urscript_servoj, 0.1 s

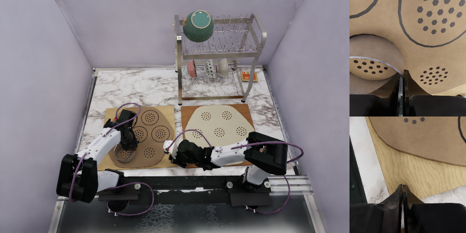R joints 69 94 33 22 -4 -4, 118 51 31, 19 75 -63, 97 -25 0, 0. L joints -14 71 37 -44 -2 -38, 185 246 49, 21 -1 -98, 40 -91 9, 5. Camera -165 40 972, 50 0 -87, -1 -100 0
servoj([1.2129, 1.6378, 0.5769, 0.3854, -0.0754, -0.0775]) # right
rq_move(255) # right
servoj([-0.2495, 1.2418, 0.6485, -0.7706, -0.0424, -0.6702]) # left
rq_move(240) # left

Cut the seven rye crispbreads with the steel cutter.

servoj([1.2125, 1.6705, 0.5574, 0.3464, -0.0746, -0.0768]) # right
servoj([-0.2056, 1.2888, 0.6078, -0.7958, -0.0484, -0.8593]) # left
rq_move(255) # left
